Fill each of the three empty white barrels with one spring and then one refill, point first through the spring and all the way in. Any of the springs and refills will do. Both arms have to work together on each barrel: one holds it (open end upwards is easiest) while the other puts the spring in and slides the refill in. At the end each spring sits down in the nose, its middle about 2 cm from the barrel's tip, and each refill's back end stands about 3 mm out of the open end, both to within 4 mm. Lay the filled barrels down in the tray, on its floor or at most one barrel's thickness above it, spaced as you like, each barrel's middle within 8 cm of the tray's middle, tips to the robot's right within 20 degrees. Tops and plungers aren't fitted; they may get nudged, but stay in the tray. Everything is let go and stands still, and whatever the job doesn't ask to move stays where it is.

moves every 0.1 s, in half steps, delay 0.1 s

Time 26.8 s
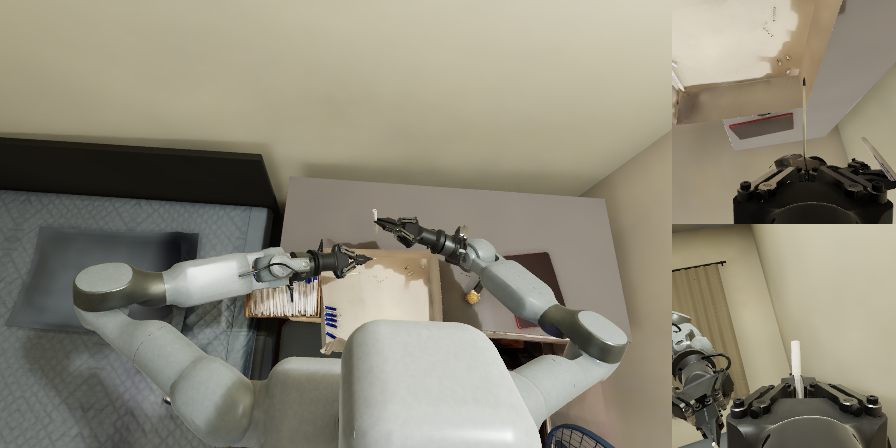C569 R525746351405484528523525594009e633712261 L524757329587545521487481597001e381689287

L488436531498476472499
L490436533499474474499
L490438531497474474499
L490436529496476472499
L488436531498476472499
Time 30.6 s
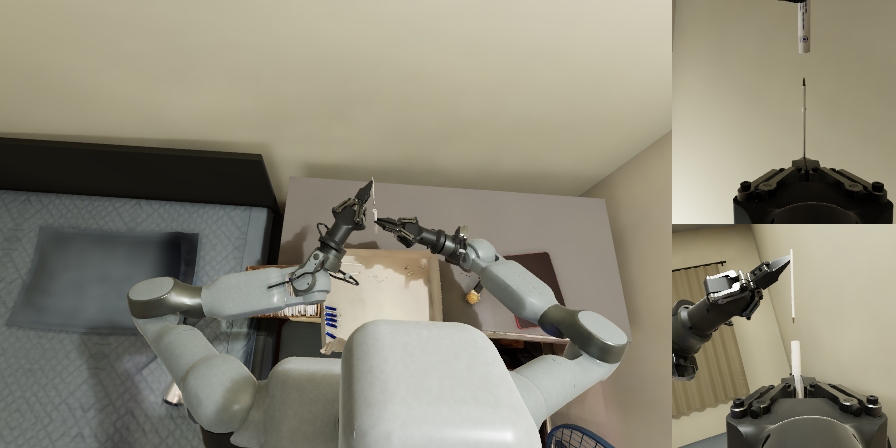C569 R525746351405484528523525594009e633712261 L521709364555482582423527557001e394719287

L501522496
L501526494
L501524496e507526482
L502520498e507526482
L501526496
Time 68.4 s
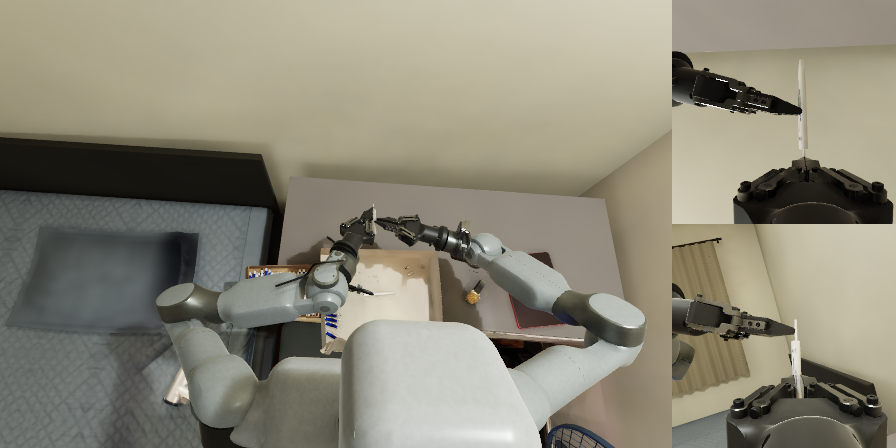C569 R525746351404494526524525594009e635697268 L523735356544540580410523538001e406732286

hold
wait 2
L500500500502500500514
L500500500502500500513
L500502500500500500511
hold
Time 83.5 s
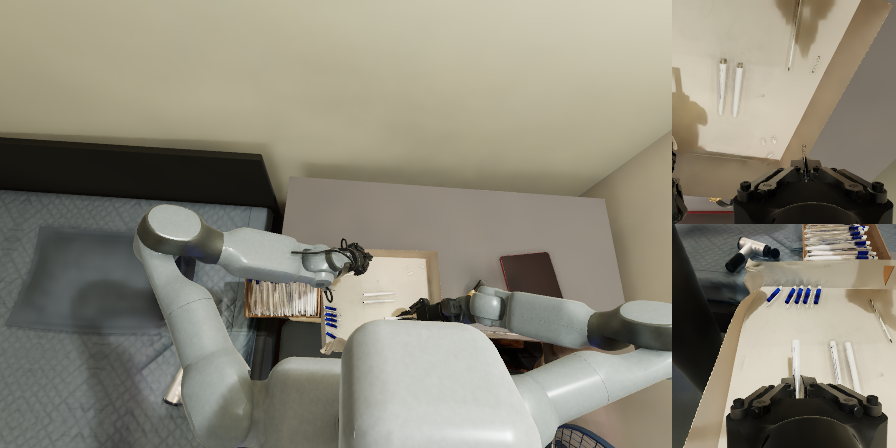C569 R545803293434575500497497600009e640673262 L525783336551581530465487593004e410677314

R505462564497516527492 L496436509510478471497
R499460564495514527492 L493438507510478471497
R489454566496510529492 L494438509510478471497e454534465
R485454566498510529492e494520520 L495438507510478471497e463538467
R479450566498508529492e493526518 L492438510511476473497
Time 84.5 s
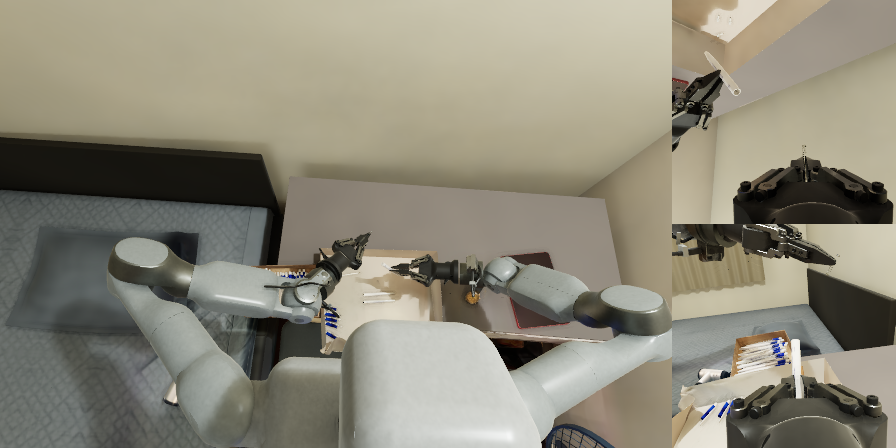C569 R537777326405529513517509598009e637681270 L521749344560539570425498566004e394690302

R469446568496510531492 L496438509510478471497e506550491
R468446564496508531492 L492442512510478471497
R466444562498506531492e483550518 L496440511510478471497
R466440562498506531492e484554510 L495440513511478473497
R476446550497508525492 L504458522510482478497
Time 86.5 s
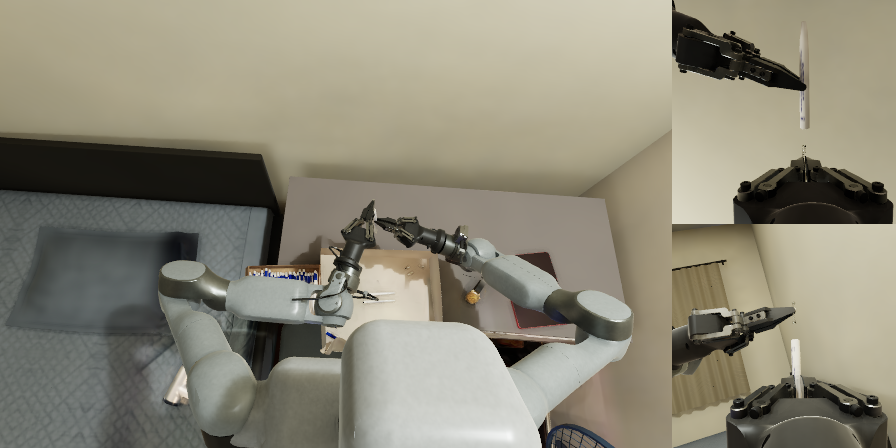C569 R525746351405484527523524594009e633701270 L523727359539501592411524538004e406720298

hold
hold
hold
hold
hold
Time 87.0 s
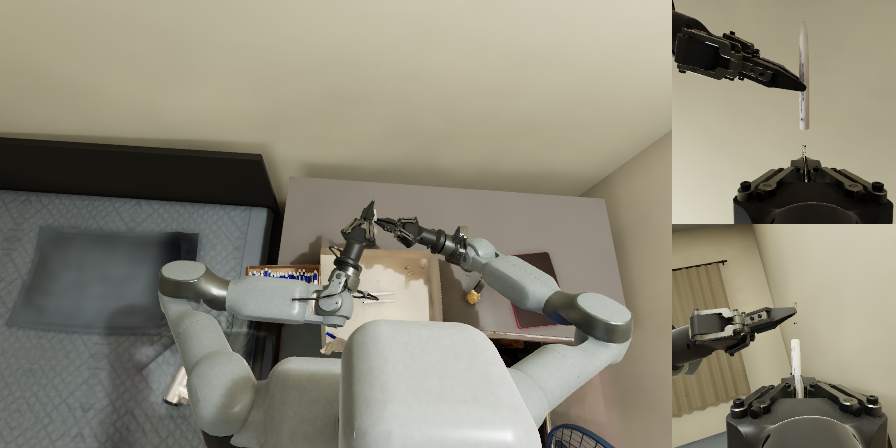C569 R525746351405484527523525594009e633702269 L523728359539501592411524538004e406720298

hold
hold
L500506498
L499510496
L501514494
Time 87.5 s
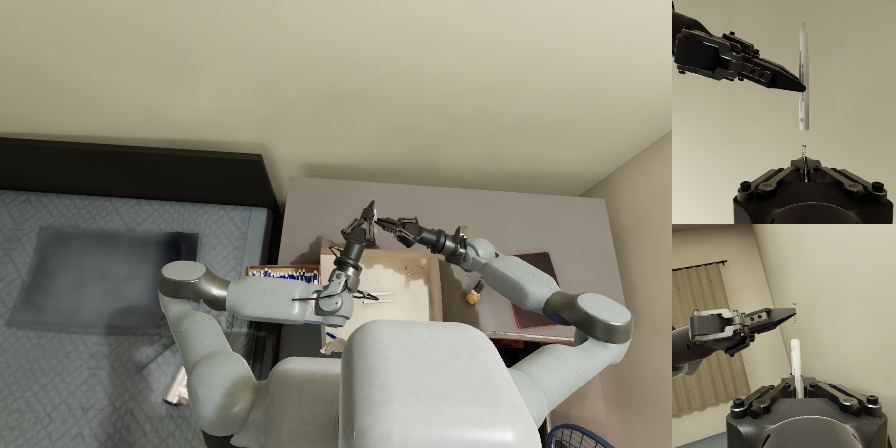C569 R525746351405484527523524594009e633702269 L523728359539501592411524538004e406721297

L501512496e500522482
L499512496e499526478
L497512496
L498510498
L498506500
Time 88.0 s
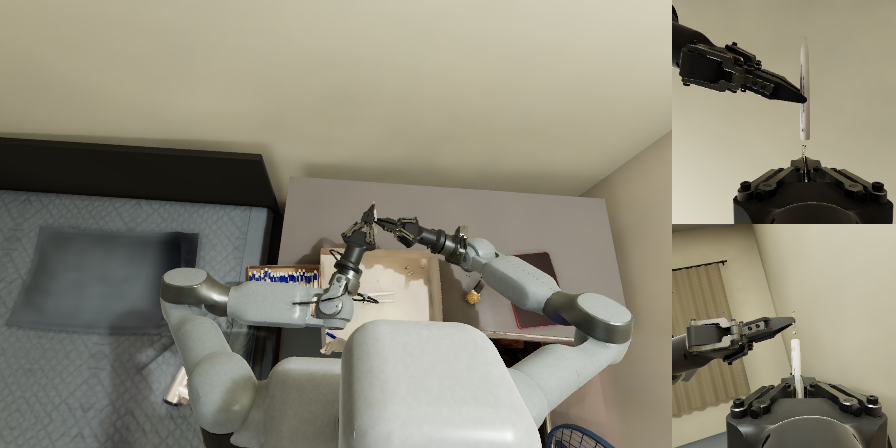C569 R525746351405484527523524594009e633702269 L523730358539501592411524538004e406725294

hold
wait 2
L502508498
L502512498
L502510498
L502508498e501518485
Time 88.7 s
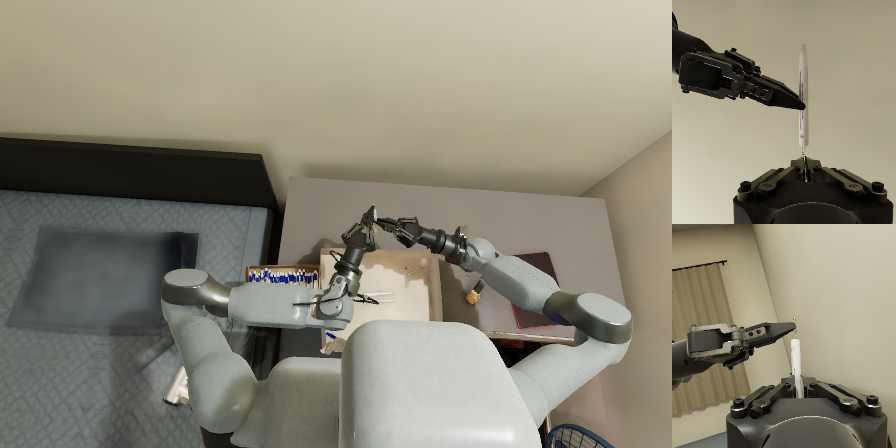C569 R525746351405484527523524594009e633702269 L523732358539501592411524538004e407725294

L503510495e502522481
L499514496
L500508498
hold
hold
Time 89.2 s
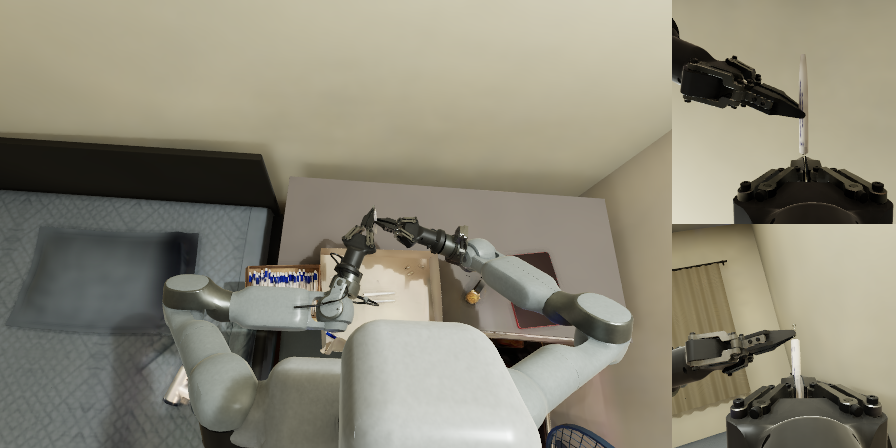C569 R525746351405484527523524594009e633702269 L523734357539501592411524538004e407728291

hold
hold
L500500500500500498514
L500500500500500498510
L500500500500500500508
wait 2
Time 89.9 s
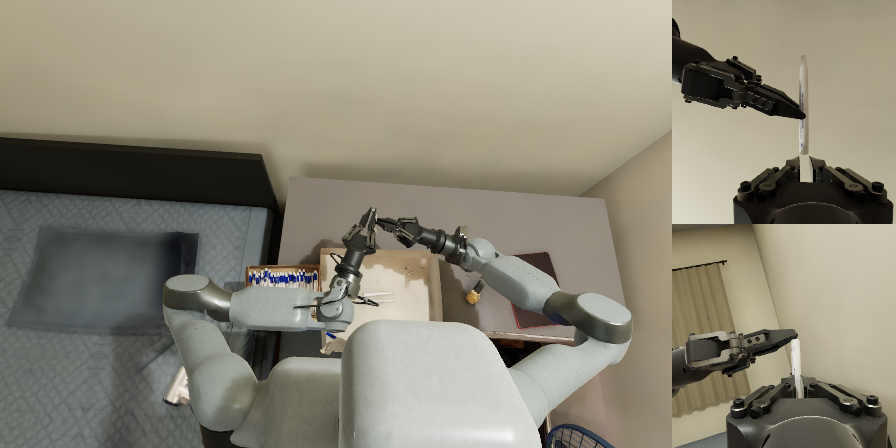C569 R525746351405484527523524594009e633702269 L523735357539501592411525538013e406728291

hold
L489490476
L476482452
L475500458488494490500
L479516478476488482500e508542460
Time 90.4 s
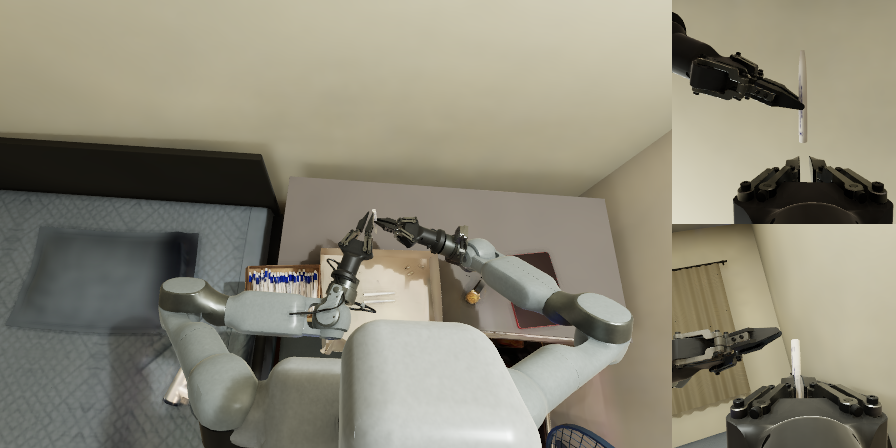C569 R525746351405484527523524594009e633702269 L520733352538502592410526536013e405729289

L492526502473486477500e524554460
L498534519471484477500
L497538525471484479500
L497536523473484477500e533542473
L493540518473484477500e533546461
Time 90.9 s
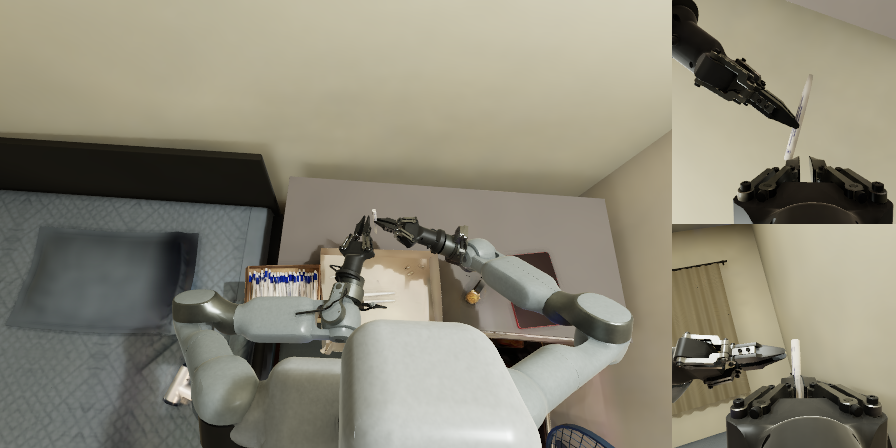C569 R525746351405484527523524594009e633702269 L519741353528518594414549516013e411738283

L493544514471484479500
L490544510469484480500
L491542506471486477500e528536459
L488544502471486477500e528542445
L485550497469484478500
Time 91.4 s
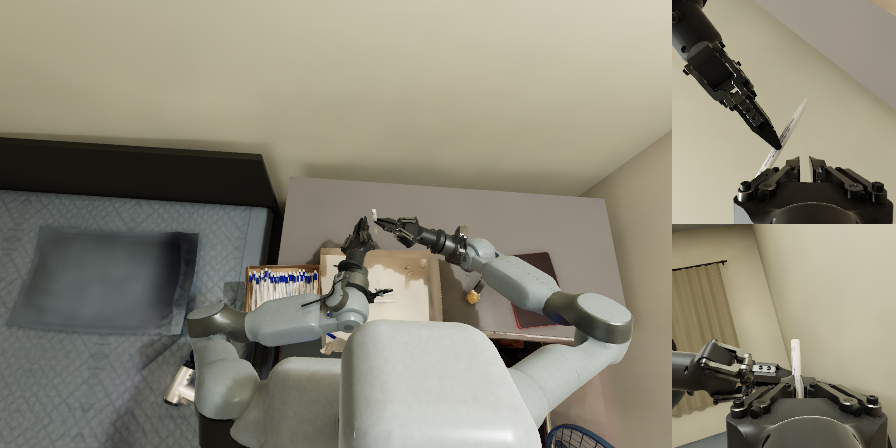C569 R525746351405484527523524594009e633702269 L518751355522538590426566490013e418747275

L485546495471484479500
L484546491471484479500e527530452
L483548487469484480500e531534441
L482552481469484480500
L478550480471484479500
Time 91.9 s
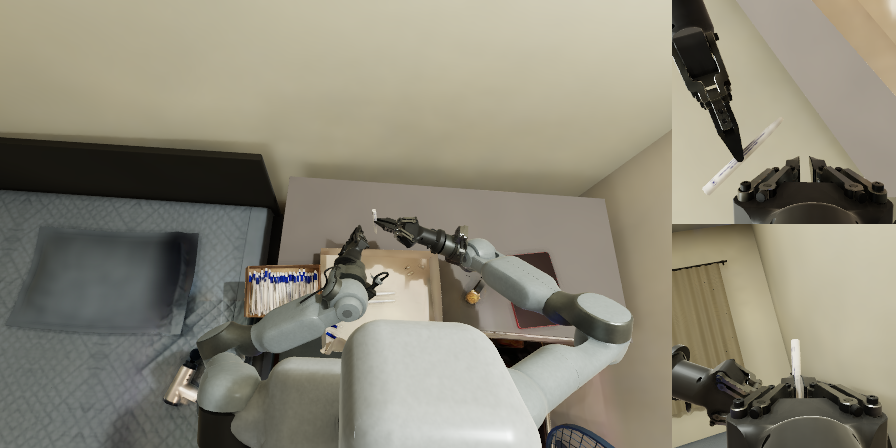C569 R525746351405484527523525594009e633702269 L515763352519557580442572462013e425755263

L479550478471484479500e520520447
L476548472471484479500e524522438
L475550466469482480500
L470546465471480479500
L472544463471482479500
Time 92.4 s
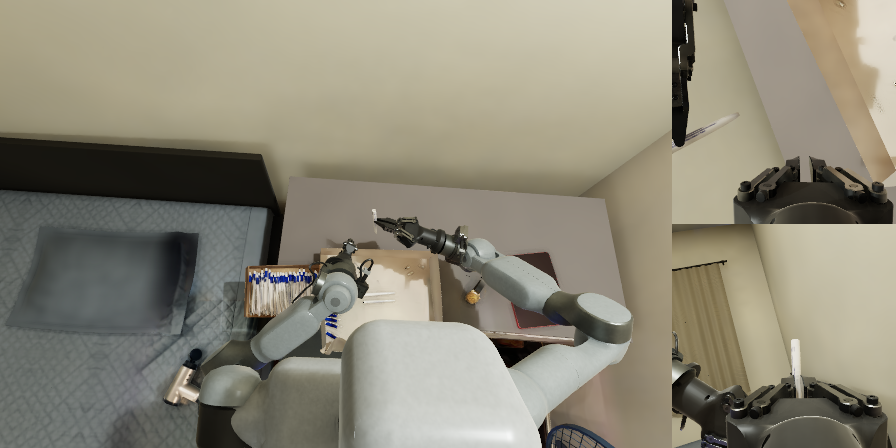C569 R525746351405484527523525594009e633702269 L509776345521573566463568436013e429759251

L465546458472482481500e512510438
L461544457472480481500e514510432
L461544449472480481500
L457538452474480485500
L468526466484486491500
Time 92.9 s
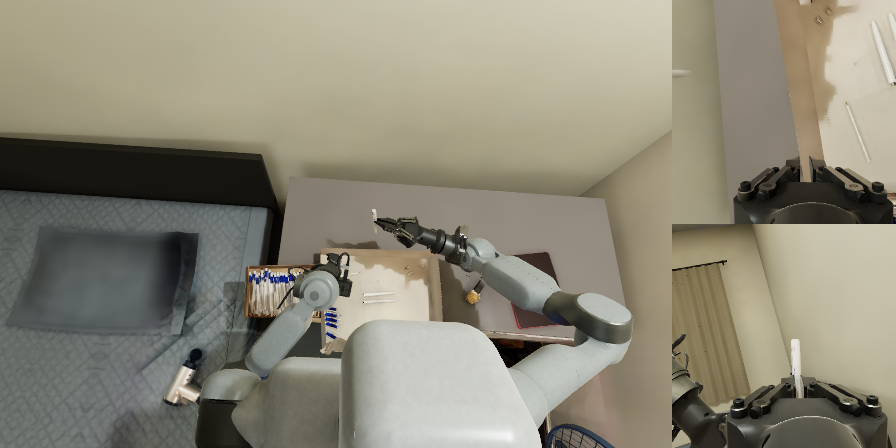C569 R525746351405484527523525594009e633702269 L501787334524583549486553417013e430760238

L471528469484486491500e507500456
L467538460479482486500e509498447
L470532465481486490500
L482542483486488491500
L494552493486488491500
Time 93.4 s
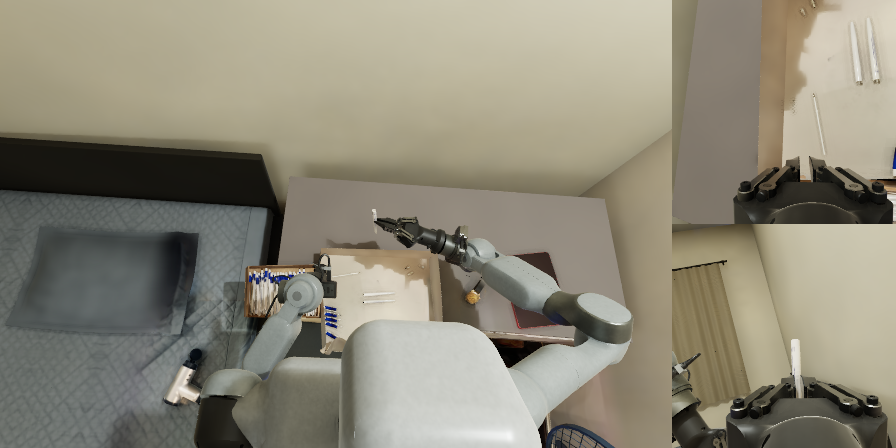C569 R525746351405484527523525594009e633702269 L494795326527588540502541409013e430760228

L494558491484490491500
L495544495488492492500
L496536499491494496500
L502530500493496497500
L505522503495498497500
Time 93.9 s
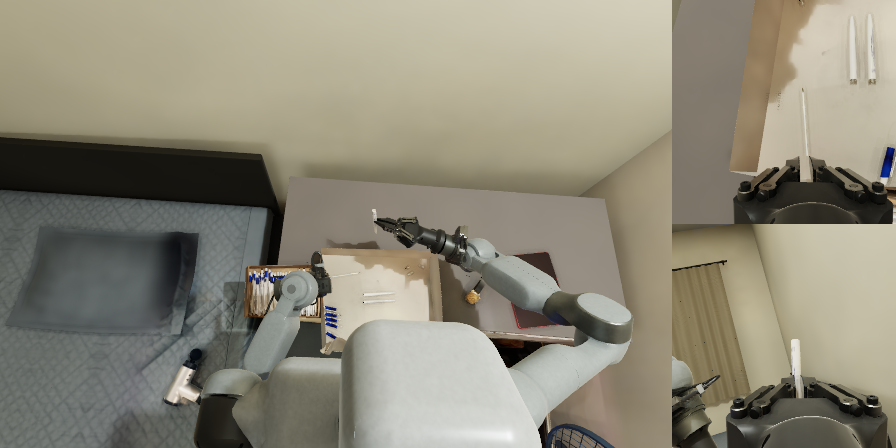C569 R525746351405484527523525594009e633702269 L494806325530590533511531405013e433760225

L503516504e491500506
L501512504500498498500e488498509
L501512504498498498500
L502512502
L503510504498500498500
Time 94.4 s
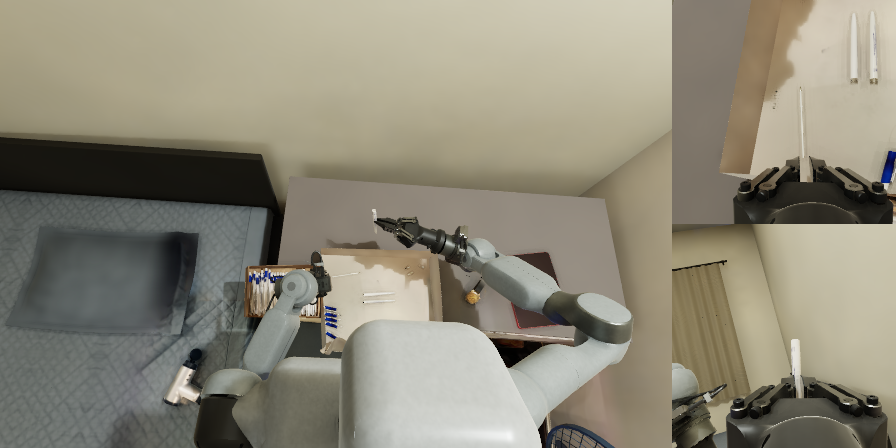C569 R525746351405484527523525594009e633702269 L494810325531590531513528405013e432760226

L503510504498498498500
L501506504
hold
hold
hold
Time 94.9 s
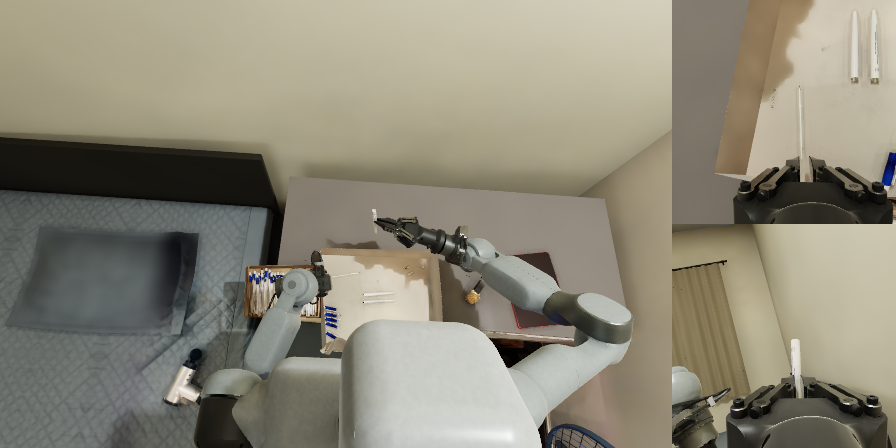C569 R525746351405484527523525594009e633702269 L494812325532590530514527405013e434761226

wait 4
L509516506
L519530512
L525542513
L525546513500500498500
L518536509
L509526502e496500511
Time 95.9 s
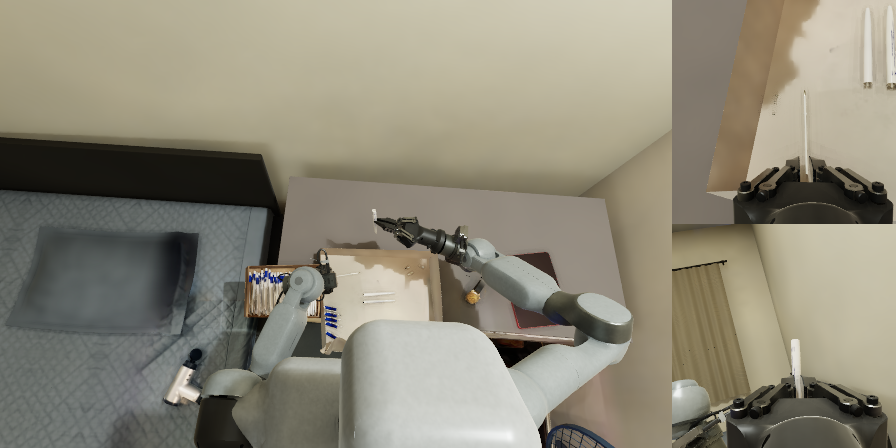C569 R525746351405484527523525594009e633702269 L499819329532590531515527405013e437761228

L505514503e490500512
L502510502
L504506499
L502506502
L502508502500500500495
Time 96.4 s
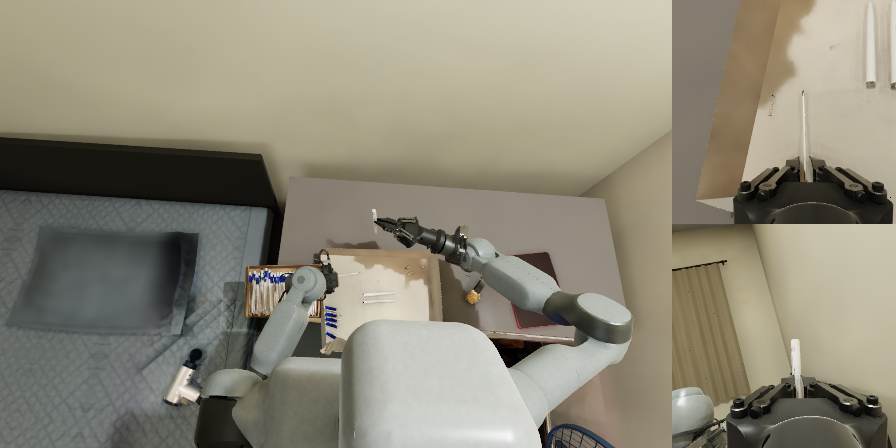C569 R525746351405484527523525594009e633702269 L500822330532590531515527405013e437762229

L502510500498500502495
L499510496498500502489
L499508496498500500492
L494478493502504502500
L489450488505506505500
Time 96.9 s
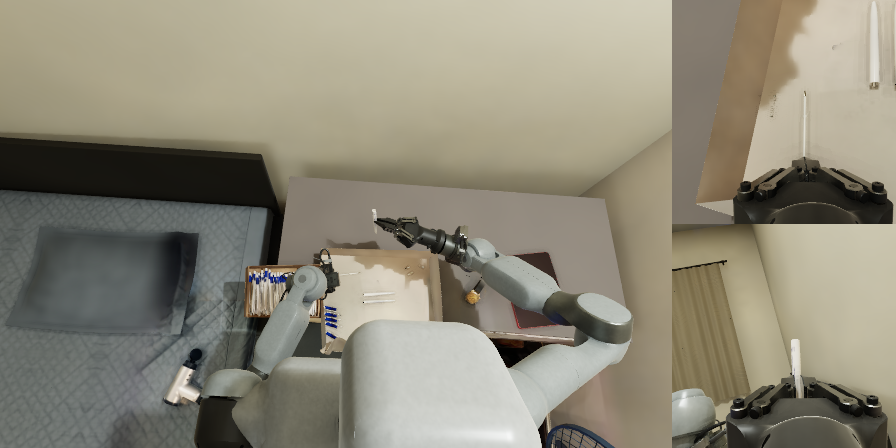C569 R525746351405484527523525594009e633702269 L500822330532590531514527405001e437762230

L489412488509514506500
L493390487512520508500
L499390506518526507499
L514404518519534504499
L517426525515536505499
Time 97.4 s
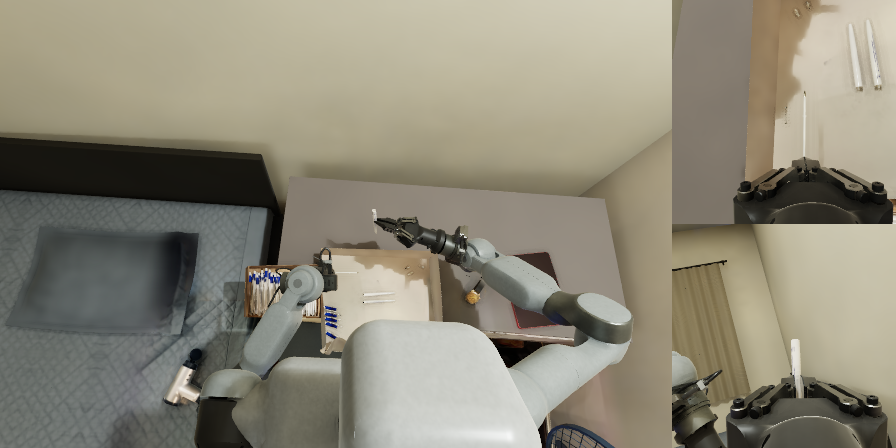C569 R525746351405484527523525594009e633702269 L498801329532589534497537407001e428760234

L520438529515536505499
L521444530515536505499e455480570
L520446527515536505499e448474576
L517444531518536507499
L520446529515536505499
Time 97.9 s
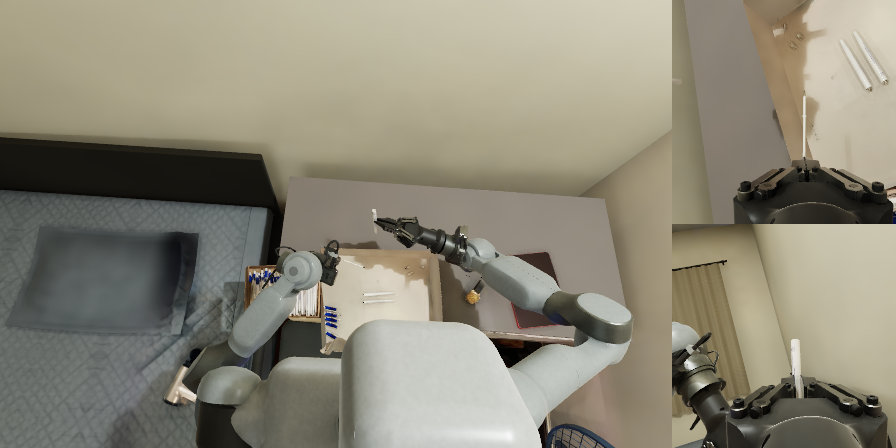C569 R525746351405484527523525594009e633702269 L503786336540585534466548419001e419756251

L518444527515534505499e462464573
L516442527518534507499e453456579
L514438528520534510499
L517436525520532510499
L517434521523530512499e471450569
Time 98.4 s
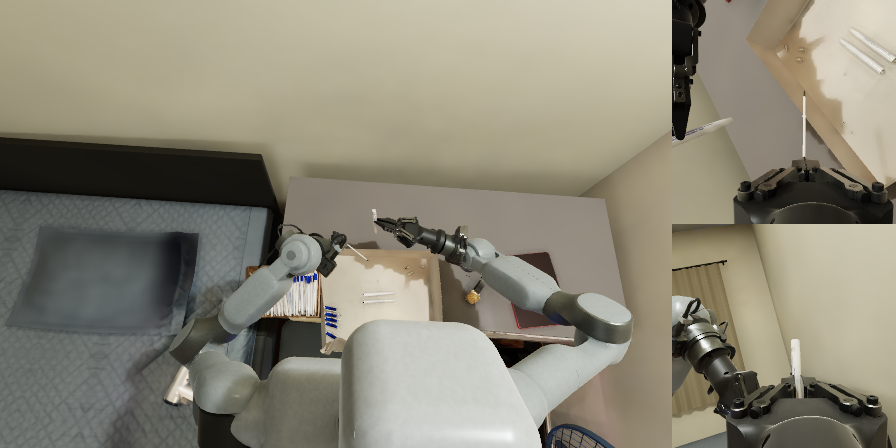C569 R525746351405484527523525594009e633702269 L508772342545583533441556441001e412747268

L517432521525530511499e464440571
L512428520527528513499
L514428518527526513499
L513426514528524515499e482444559
L513424514530522514499e478434562
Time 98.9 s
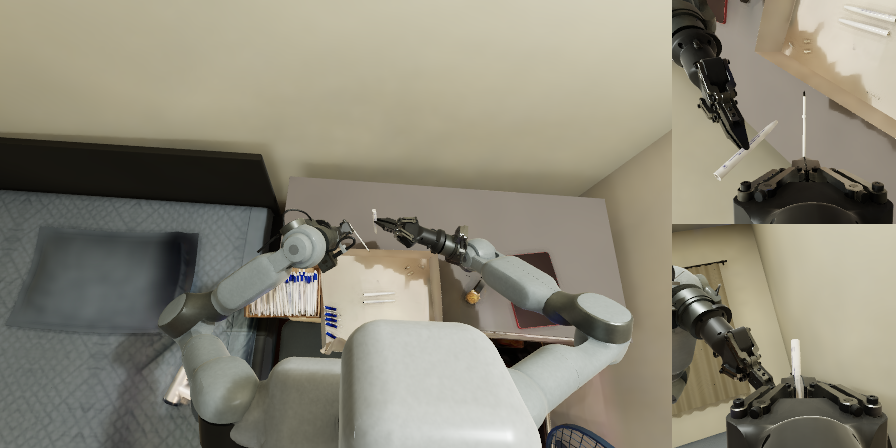C569 R525746351405484527523525594009e633702269 L511754347545580540424558471001e408737282

L510422510534520515499
L509424506534518515499
L511424502532516516499e491440547
L511422504534514515499e490430549
L507420507536514517499
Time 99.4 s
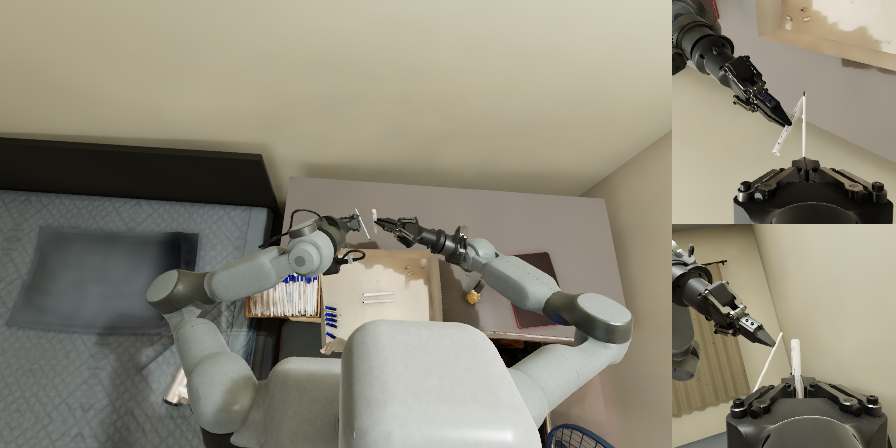C569 R525746351405484527523525594009e633702269 L514735351542572555414551499001e405723295

L509424502534514515499
L511424502534514515499e497440533
L511424502534514515499e491430535
L515438523534516515499
L523456540530518516499
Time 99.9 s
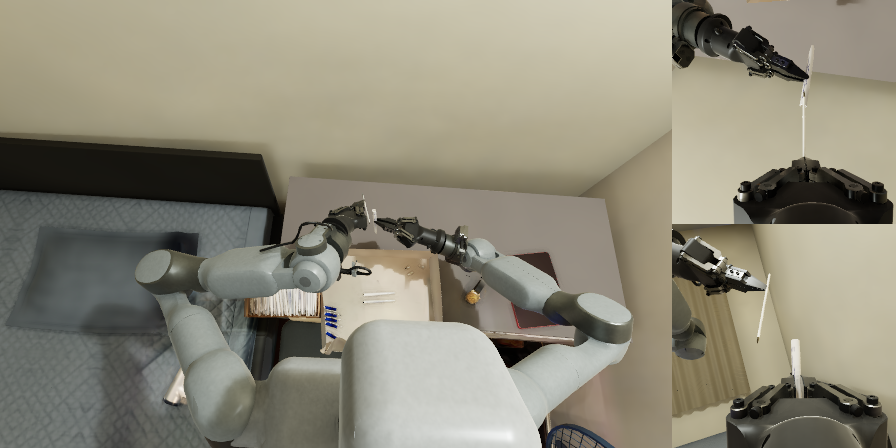C569 R525746351405484527523525594009e633702269 L516715353541558570410535524001e404709303

L514484536517512511499
L507498523507506505499e491470506
L503506516e491470506
L501502514503502504499
L502504512
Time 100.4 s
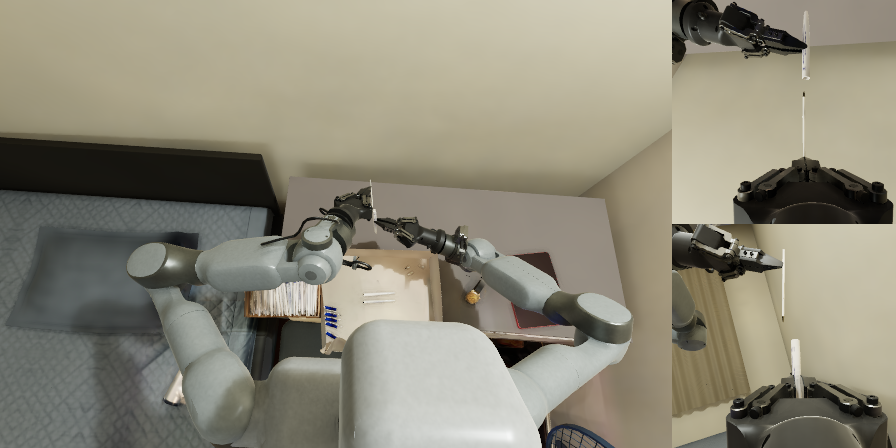C569 R525746351405484527523525594009e633702269 L519712360544553573410526535001e402702305

L502504512503502504499
L502504512
L504502507e497482505
L501500504e497482505
hold
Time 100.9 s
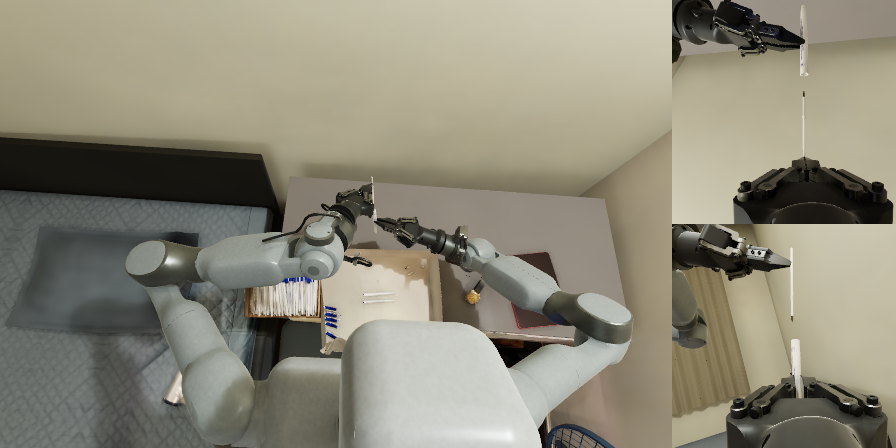C569 R525746351405484527523525594009e633702269 L520712362544552573410525537001e402700306

hold
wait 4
L502508500
L502512498502500500499
L503520495504500497499
L504526491
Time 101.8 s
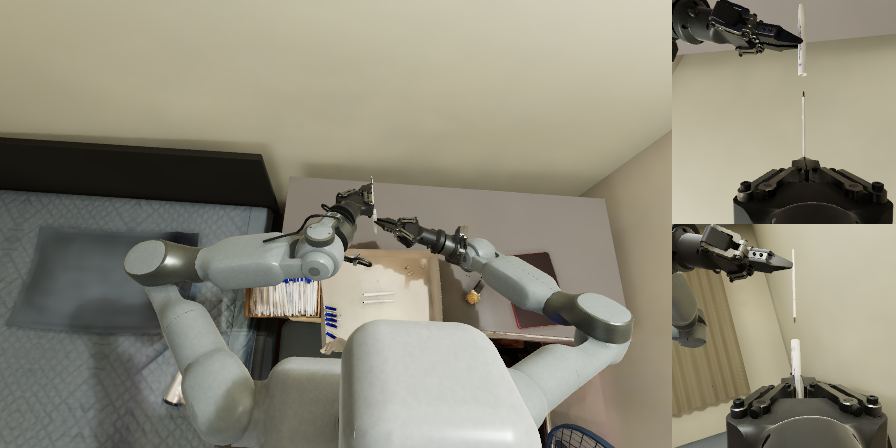C569 R525746351405484527523525594009e633702269 L520713363544551574410524537001e402700305

L504526489
L502518491
L504524491
L504532489e500506498
L507544484e501512496
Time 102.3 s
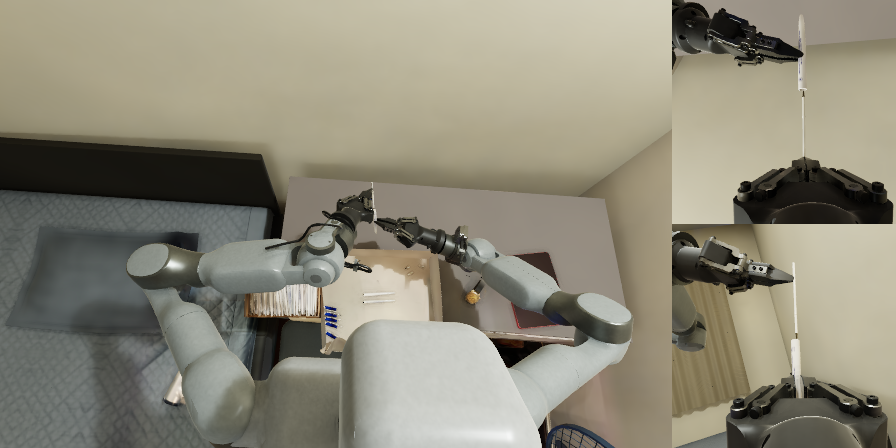C569 R525746351405484527523525594009e633702269 L521719361545550574410525537001e401703304

L507546484
L505536487
L505530487
L507532486
R500496502 L507538484
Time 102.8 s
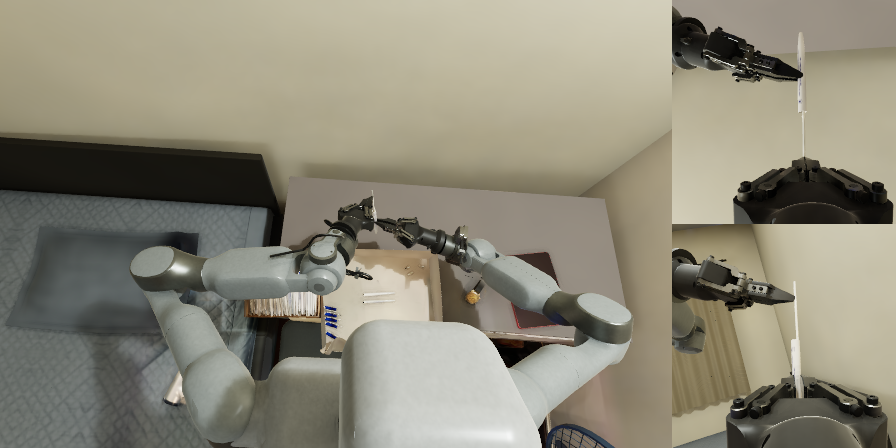C569 R525747351405485527523525594009e633703269 L522726359544549575410525537001e401706303

R498492502 L505536487
L503516495
L503514495
L503512495
L503514495
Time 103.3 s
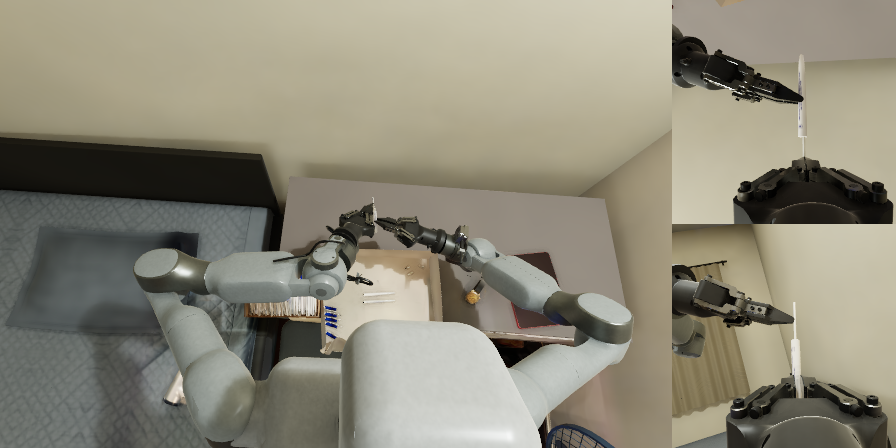C569 R525746352405484527523524594009e633702269 L523731357545551574410524537001e402708302

L503514495
L503514495
L503510495
L503506495
L502504498
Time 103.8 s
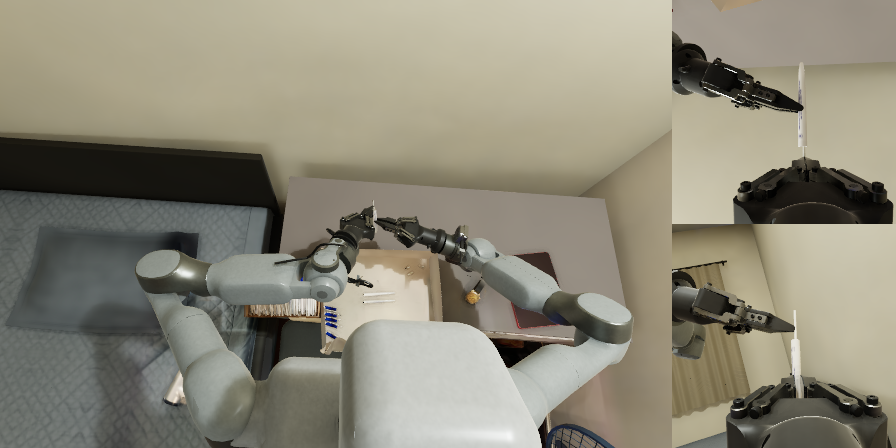C569 R525746352405484527523524594009e633702269 L523734357545551574410524537001e402709301

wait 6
L500502500
L500506498502500502499
L502510498
L503512495
L502506498
hold
